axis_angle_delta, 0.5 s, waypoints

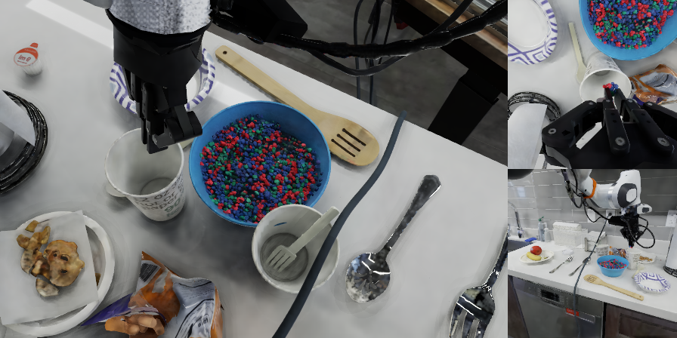R 771 -130 154, 24 -4 -97, 19 98 1, 11. Camera 853 121 559, -30 -34 -89, -75 66 -1

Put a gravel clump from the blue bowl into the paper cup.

position: 1.9 -0.7 0.5; rotation: -0.33 0.40 0.86 1.8; gripper: 0.0
